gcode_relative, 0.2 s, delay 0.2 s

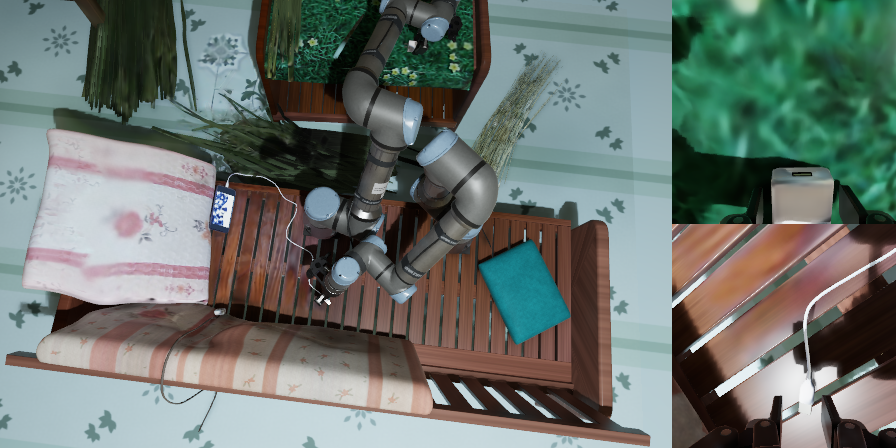R -282 195 72, -14 20 -97, 80 -56 -23, 30. L 645 -29 196, 0 22 -98, -100 0 0, 54. Camera -464 137 1750, 25 3 -97, 12 -99 0

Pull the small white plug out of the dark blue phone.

T1 G91 G1 X0.0 Y0.0 Z0.0 A0.0 B0.0 C0.0 S30.2
T2 G91 G1 X-0.2 Y0.0 Z8.2 A0.0 B-0.2 C0.1 S81.0
